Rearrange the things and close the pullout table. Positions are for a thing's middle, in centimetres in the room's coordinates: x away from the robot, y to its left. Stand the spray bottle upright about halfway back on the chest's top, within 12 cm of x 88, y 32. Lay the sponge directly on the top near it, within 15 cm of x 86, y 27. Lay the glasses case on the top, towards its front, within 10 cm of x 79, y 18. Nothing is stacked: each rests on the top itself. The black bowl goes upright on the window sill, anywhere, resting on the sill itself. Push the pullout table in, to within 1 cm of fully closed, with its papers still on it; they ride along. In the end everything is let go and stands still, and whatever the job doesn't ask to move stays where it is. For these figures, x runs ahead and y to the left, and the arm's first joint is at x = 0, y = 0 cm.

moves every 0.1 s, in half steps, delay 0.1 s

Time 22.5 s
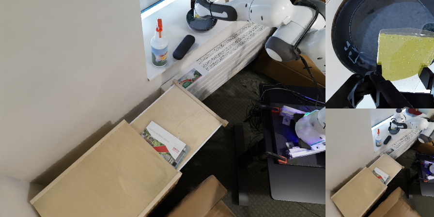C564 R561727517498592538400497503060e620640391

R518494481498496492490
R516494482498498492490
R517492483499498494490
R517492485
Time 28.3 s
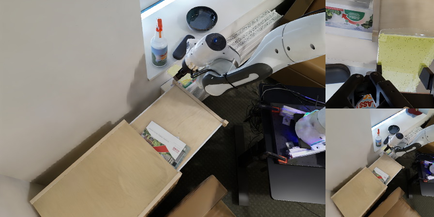C564 R526724402472593525434500425059e626599341

R483496444501486502490
R482498442499486503490
R479498441500484500490
R476500434500482500490
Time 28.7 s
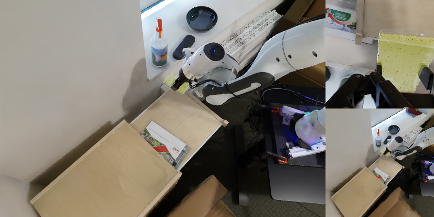C564 R522725390470593522441500419059e626599338

R481498449501486502490
R477498447501486502490
R474498444501486502490
R468502436501482502490
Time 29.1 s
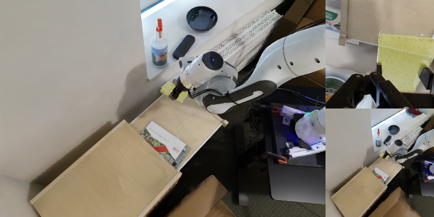C564 R519726379468593519449500414059e626599336

R471500452501486502490
R467502449501486502490
R463504449501486502490
R456506439501484502490
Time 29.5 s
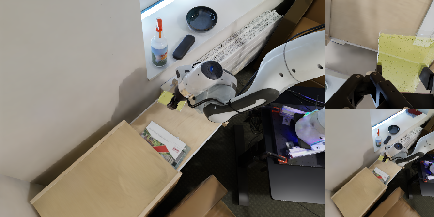C564 R516727367467593516457500410059e626599334

R461506454501486502490
R458510453503486501490
R455514450503484501490
R451516441503484501490
